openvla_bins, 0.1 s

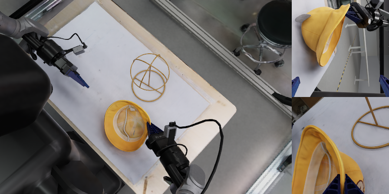R 13 109 1044, -46 -69 56, 84 -11 54, 7. L -249 -50 1047, 76 65 4, 7 -2 -100, 103. Camera 1168, 1 -26 -96

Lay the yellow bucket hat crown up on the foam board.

127 123 119 128 126 115 0 130 129 128 125 128 130 255
